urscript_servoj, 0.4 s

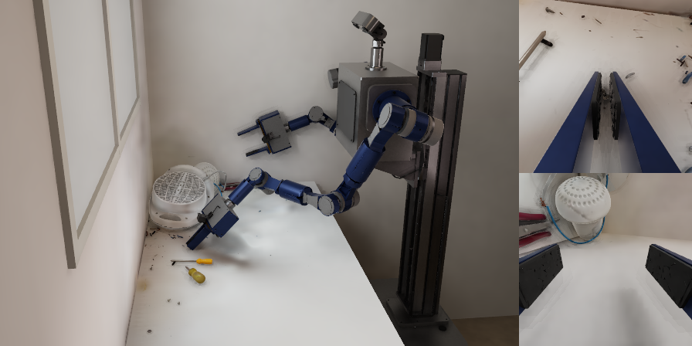R joints 79 -100 -70 -132 -158 -54 62, 394 -404 186, 94 -1 -35, 35 3 94, 86. L joints -110 -110 140 -62 40 71 -72, 607 125 18, 70 15 -69, 20 -98 0, 7. Camera 557 1775 858, -10 -93 -34, -99 10 0
servoj([1.3734, -1.7513, -1.2222, -2.3110, -2.7627, -0.9343, 1.0825]) # right
rq_move(0) # right
servoj([-1.9184, -1.9243, 2.4349, -1.0769, 0.7050, 1.2435, -1.2526]) # left
rq_move(234) # left

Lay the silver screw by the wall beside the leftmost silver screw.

servoj([-1.9175, -1.9243, 2.4365, -1.1006, 0.6995, 1.2623, -1.2379]) # left
rq_move(252) # left
